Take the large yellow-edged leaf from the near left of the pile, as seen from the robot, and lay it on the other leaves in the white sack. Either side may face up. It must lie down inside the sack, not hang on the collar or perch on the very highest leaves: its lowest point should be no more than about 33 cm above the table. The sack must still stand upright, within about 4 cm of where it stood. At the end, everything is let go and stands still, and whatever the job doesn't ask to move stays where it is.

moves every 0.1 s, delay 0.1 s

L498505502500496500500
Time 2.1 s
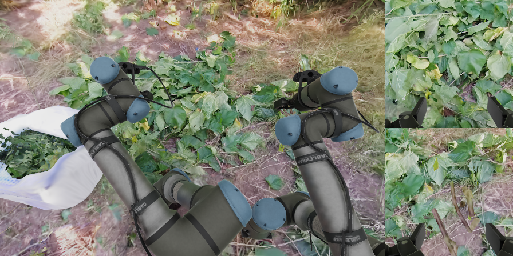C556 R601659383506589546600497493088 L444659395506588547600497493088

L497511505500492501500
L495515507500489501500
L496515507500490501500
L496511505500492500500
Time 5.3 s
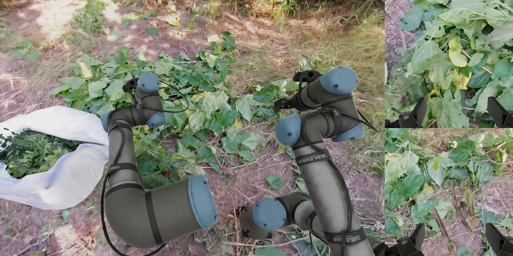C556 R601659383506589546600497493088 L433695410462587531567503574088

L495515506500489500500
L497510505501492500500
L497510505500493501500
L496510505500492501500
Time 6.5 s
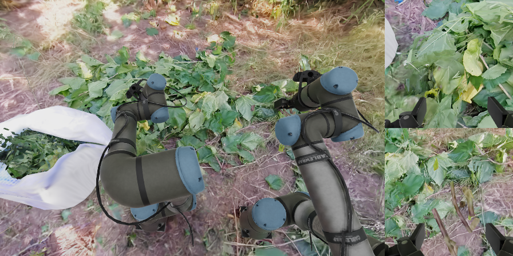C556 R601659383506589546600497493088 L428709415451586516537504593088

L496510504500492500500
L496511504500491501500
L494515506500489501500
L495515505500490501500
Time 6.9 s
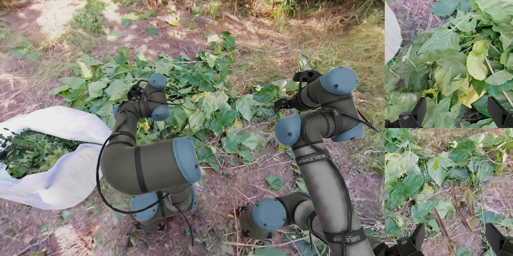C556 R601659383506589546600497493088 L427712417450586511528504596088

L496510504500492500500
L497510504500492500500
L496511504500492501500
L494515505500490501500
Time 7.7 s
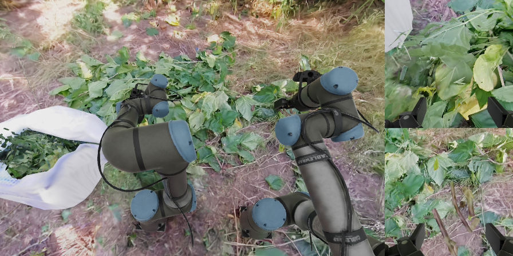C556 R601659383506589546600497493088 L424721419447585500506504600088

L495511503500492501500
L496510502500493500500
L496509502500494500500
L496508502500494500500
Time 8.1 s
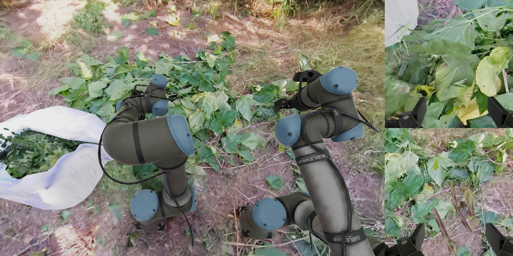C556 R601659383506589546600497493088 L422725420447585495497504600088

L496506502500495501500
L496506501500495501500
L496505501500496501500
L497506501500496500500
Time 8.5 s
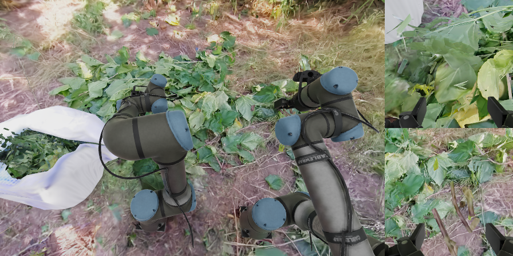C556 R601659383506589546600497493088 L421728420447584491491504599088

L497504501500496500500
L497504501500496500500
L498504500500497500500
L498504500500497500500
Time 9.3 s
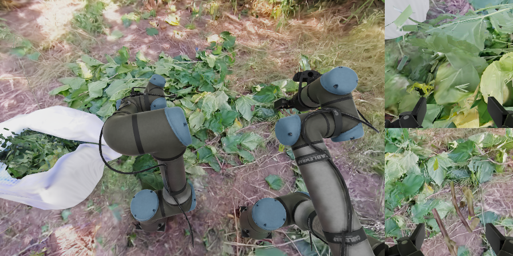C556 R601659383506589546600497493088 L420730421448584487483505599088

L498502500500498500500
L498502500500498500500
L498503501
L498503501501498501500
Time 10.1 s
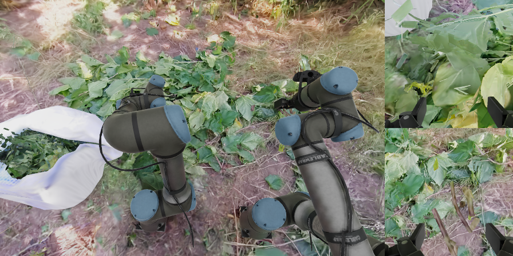C556 R601659383506589546600497493088 L419732421447584486479504598088

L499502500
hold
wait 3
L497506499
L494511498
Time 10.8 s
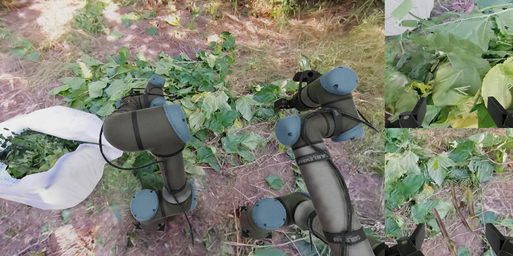C556 R601659383506589546600497493088 L418733421448584484478504597088

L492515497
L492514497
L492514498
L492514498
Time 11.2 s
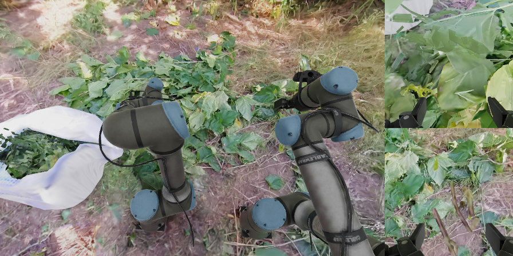C556 R601659383506589546600497493088 L416738420448584484478504597088

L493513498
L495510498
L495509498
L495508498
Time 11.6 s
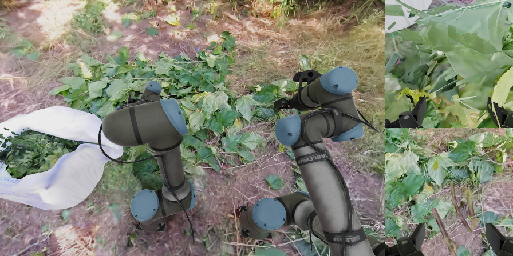C556 R601659383506589546600497493088 L413742419448584484478504597088

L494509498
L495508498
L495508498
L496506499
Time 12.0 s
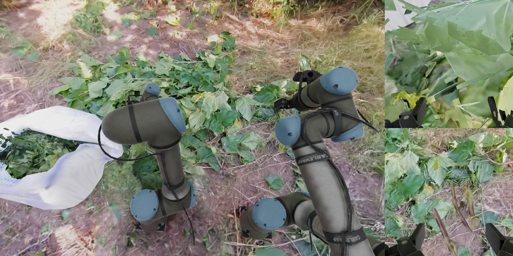C556 R601659383506589546600497493088 L412745419448584484478504597088

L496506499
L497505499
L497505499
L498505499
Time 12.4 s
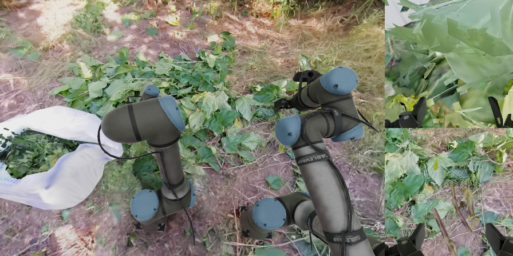C556 R601659383506589546600497493088 L410747419447584485478504597088

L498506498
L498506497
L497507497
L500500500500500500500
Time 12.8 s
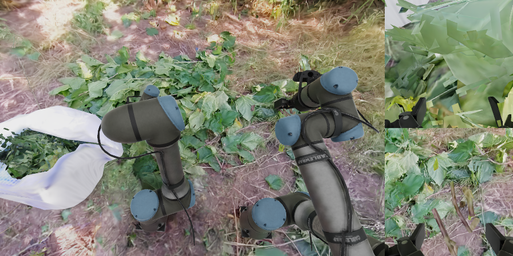C556 R601659383506589546600497493088 L410746419447583485478503597088

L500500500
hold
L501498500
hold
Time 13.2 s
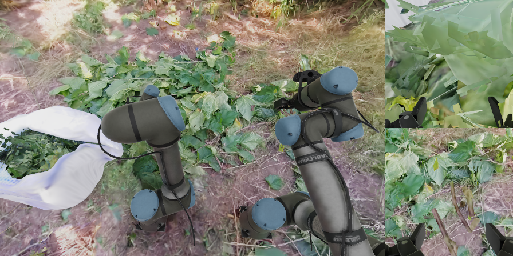C556 R601659383506589546600497493088 L410746418447583485478504597088

hold
L501493503
L501487504
L502483506
L502483506502501500500
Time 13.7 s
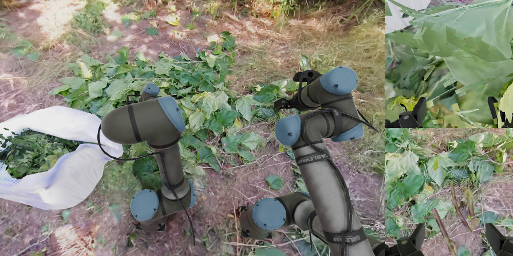C556 R601659383506589546600497493088 L410744419447583485478504597088

L502486505
L501488508502501499500
L502490511502501499500
L502489515503502498500
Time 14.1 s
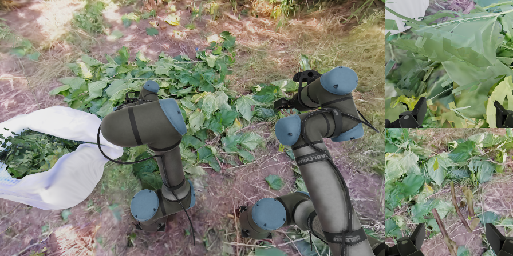C556 R601659383506589546600497493088 L410739421447584487479502598088

L502490514503502498500
L501491513
L501494510
L501498508501501500500
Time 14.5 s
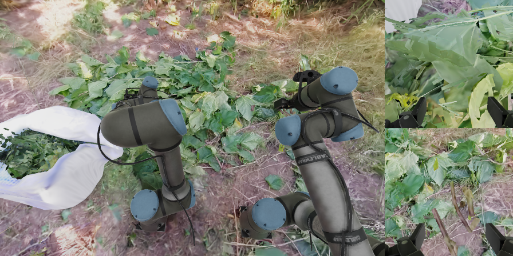C556 R601659383506589546600497493088 L411736426449585490480499598088

L501500507
L501500507
L501500506501500499500
L502500506
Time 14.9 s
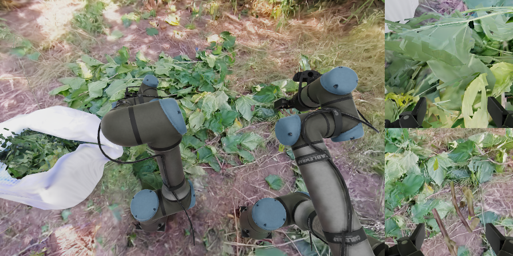C556 R601659383506589546600497493088 L411736428449585491481499598088

L501500505
L500499505501501500500
L501500504
L501500504
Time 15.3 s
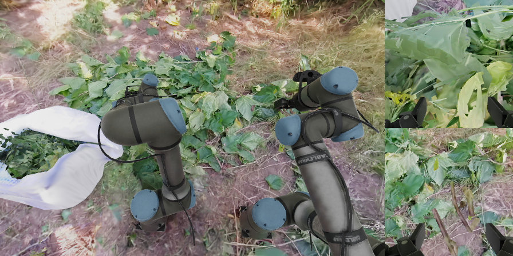C556 R601659383506589546600497493088 L411736430449586492481498598088

L501500503
L501500504
L501500504
L501500504501500499500
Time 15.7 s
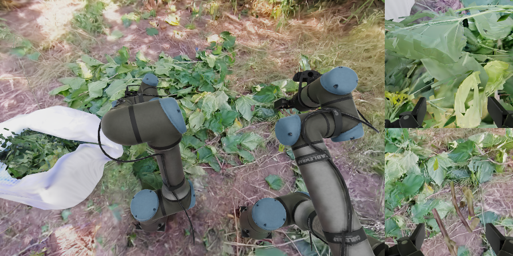C556 R601659383506589546600497493088 L411736431449586493482497598088

L501500504
L501500504
L500499504
L501500503
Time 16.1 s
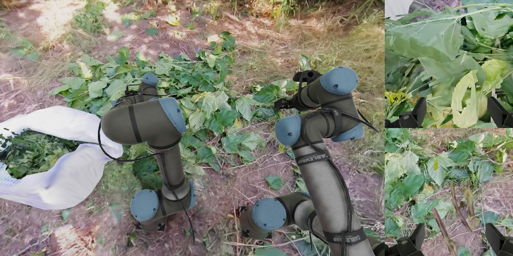C556 R601659383506589546600497493088 L412736432450586494482497598088

L501500503501501500500
L501500503
L501500502
hold
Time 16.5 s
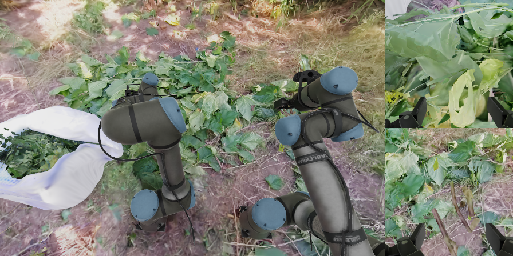C556 R601659383506589546600497493088 L412736433450586495483496598088

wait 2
L497505500499500498500
L494510499499499497500
L491514499498499497500
L491514499499498497500
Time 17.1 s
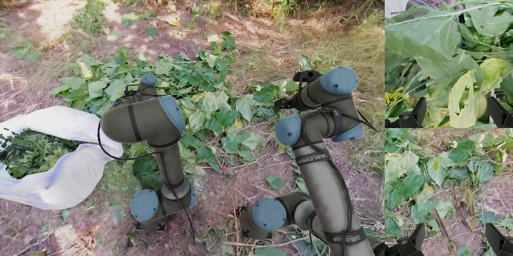C556 R601659383506589546600497493088 L411738433452588494482497598088

L492513499499499497500
L492511499
L494510500499499498500
L494510499
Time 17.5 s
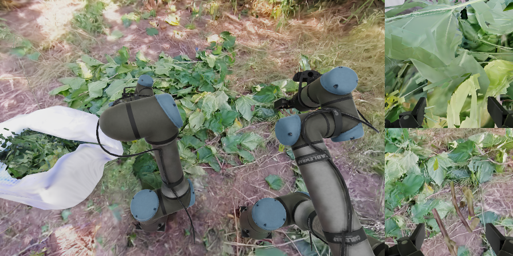C556 R601659383506589546600497493088 L408742433455589492481499598088

L495509499
L495508499
L496508498
L496508498
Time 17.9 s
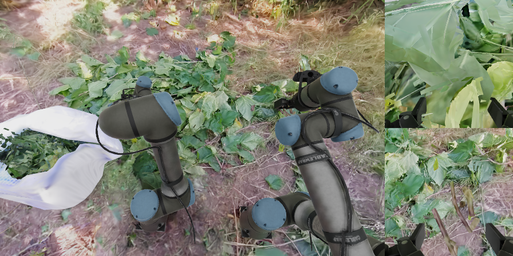C556 R601659383506589546600497493088 L407745433456589491480500598088

L497507498
L497507499
L497506499
L497505499
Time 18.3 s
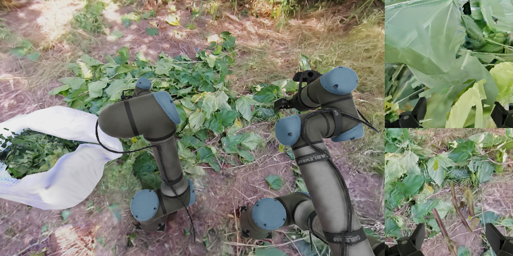C556 R601659383506589546600497493088 L406747432456589491480500598088

L498505499
L498504499
L498505499
L498504499
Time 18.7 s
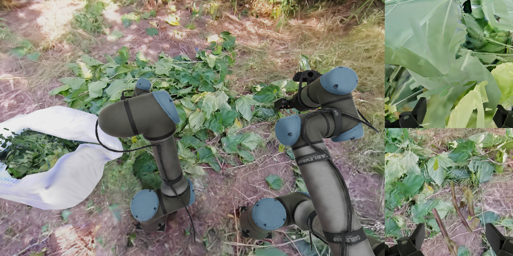C556 R601659383506589546600497493088 L405748432456589491480500598088

L498504499
L498503499
L498504499
L498504499
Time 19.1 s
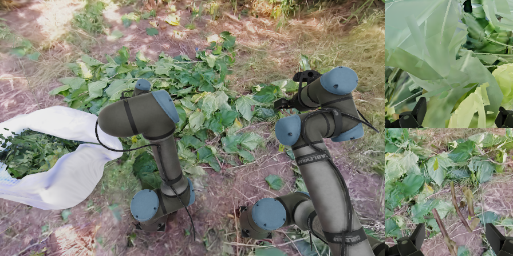C556 R601659383506589546600497493088 L404749432456589491480500598088

L498504499
L498504499
L498504499
L498504498
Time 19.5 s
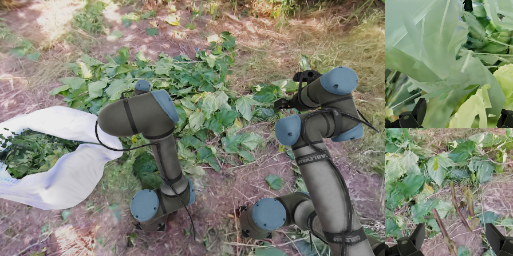C556 R601659383506589546600497493088 L404750432456589491480500598088

L498503498
L499503499500500500460
L499502500500500500460
L500501499500500500460
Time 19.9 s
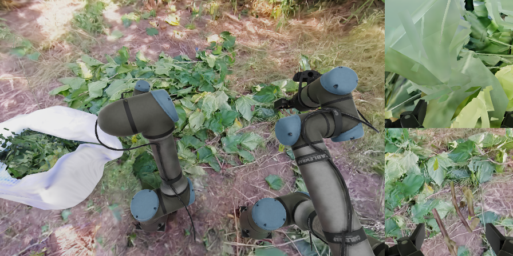C556 R601659383506589546600497493088 L403751432456589491480499598077

L500501499500500500460
L500501499500500500460
L499500500500500500460
L500500500500500500462
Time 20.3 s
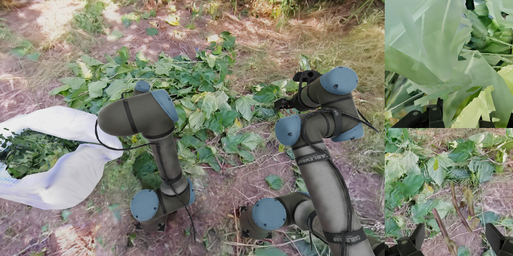C556 R601659383506589546600497493088 L403751432456589491480499598038

L500500500500500500462
L500500500500500500462
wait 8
L501494500
L502488500
L503483501
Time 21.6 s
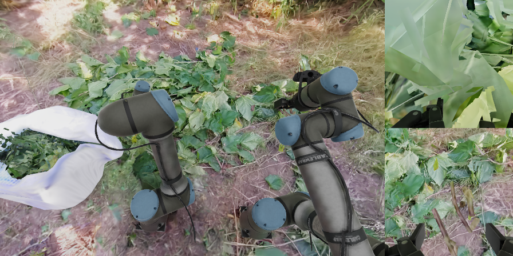C556 R601659383506589546600497493088 L403750432456589491480500598038

L503482502
L503482502
L503481501
L503482501
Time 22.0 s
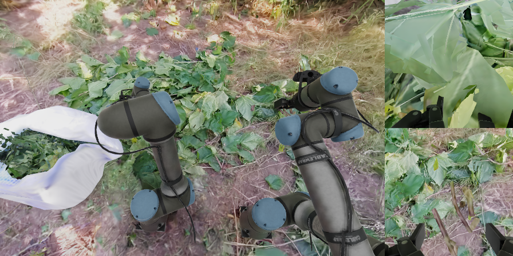C556 R601659383506589546600497493088 L404745432456589491480500598038

L503482501
L502487501
L502486501
L501485500
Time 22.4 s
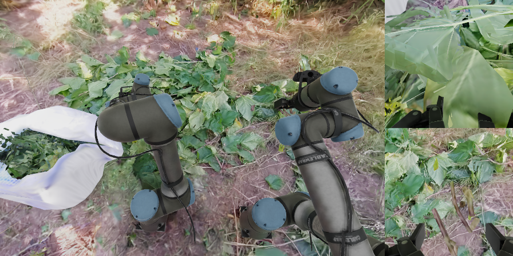C556 R601659383506589546600497493088 L405739432456589491480500598038

L501481501
L501482500
L501482500500499500490
L501482500
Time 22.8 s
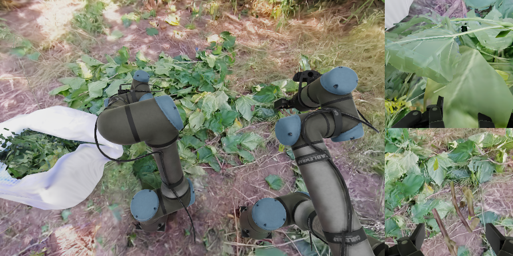C556 R601659383506589546600497493088 L406733431456589491480500598038

L501481500
L501481500
L501486500
L500486500501498500490
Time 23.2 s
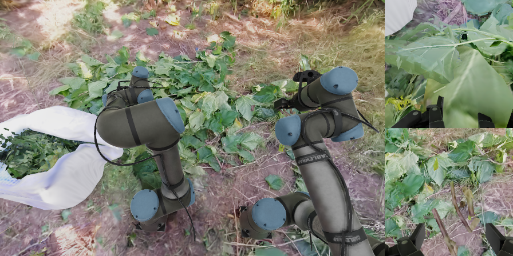C556 R601659383506589546600497493088 L406728431456589490479500598038

L500486500501497500490
L499481499501496500490
L499482499500497500490
L499481498500497500490
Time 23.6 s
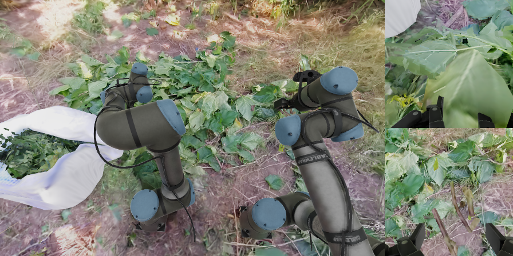C556 R601659383506589546600497493088 L406723431457590489476500597038

L499482499501497500490
L499482499501497500490
L499482499501496500490
L499486499
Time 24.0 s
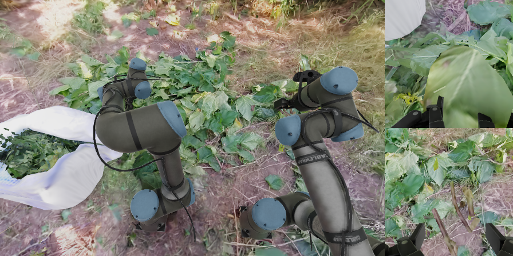C556 R601659383506589546600497493088 L406717430457590488472499596038

L499486498
L498486498501498500490
L498482498501497500490
L498482498501496499490
